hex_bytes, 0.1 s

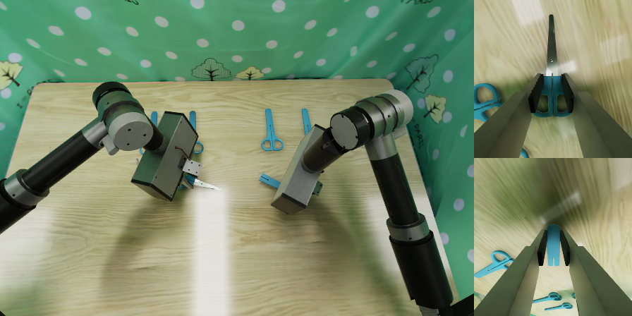R 125 588 179, -8 100 5, -47 0 -89, 16. L -90 606 200, 26 96 -8, -29 0 -96, 21. Camera 621, 3 92 39, 100 -3 0

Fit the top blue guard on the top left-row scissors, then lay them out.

74C89D7FA7FE82A774D74800800800800800800C50
